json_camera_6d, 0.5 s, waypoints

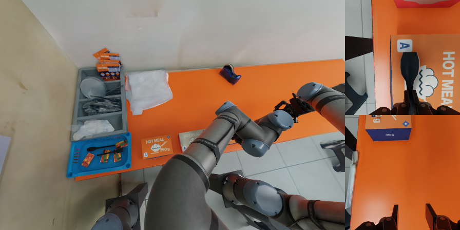R 619 14 742, -42 40 81, -17 -92 36, 41. L 366 137 719, -8 38 92, -18 -91 37, 7. Camera 777, 9 -38 -92
{"right": {"position": [0.619, 0.014, 0.742], "rotation": [-0.892, -0.010, -0.452, -0.174, -0.915, 0.363], "gripper": 0.041}, "left": {"position": [0.366, 0.137, 0.719], "rotation": [-0.980, 0.136, -0.147, -0.182, -0.913, 0.365], "gripper": 0.007}}

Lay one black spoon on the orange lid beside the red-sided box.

{"right": {"position": [0.619, 0.014, 0.742], "rotation": [-0.892, -0.010, -0.452, -0.174, -0.915, 0.364], "gripper": 0.040}, "left": {"position": [0.361, 0.142, 0.730], "rotation": [-0.980, 0.134, -0.147, -0.180, -0.913, 0.366], "gripper": 0.000}}
